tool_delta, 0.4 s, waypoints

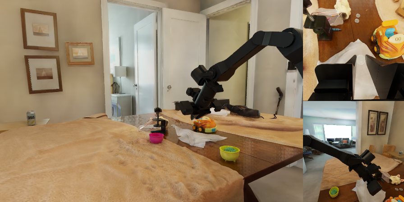R 187 172 853, -23 78 59, 93 -1 37, 16. Camera 260, 0 11 99, 100 2 0

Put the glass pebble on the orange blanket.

R376583426492500510495
